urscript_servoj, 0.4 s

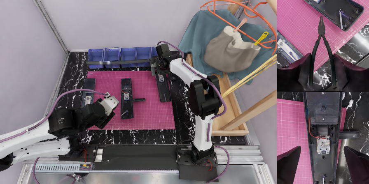R joints 23 120 97 -33 10 9, 474 -124 103, 58 7 -81, 18 -98 4, 86. L joints -64 45 45 -50 -24 -9, 148 158 175, 63 -33 -70, -64 -74 -23, 47. Camera -119 -28 857, 51 4 -86, 6 -100 -1
servoj([0.4042, 2.0917, 1.6918, -0.5821, 0.1692, 0.1579]) # right
rq_move(0) # right
servoj([-1.1090, 0.7882, 0.7785, -0.8802, -0.4251, -0.1523]) # left
rq_move(117) # left

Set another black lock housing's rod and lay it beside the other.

servoj([0.3909, 2.0798, 1.6771, -0.5313, 0.1326, 0.1317]) # right
rq_move(254) # left
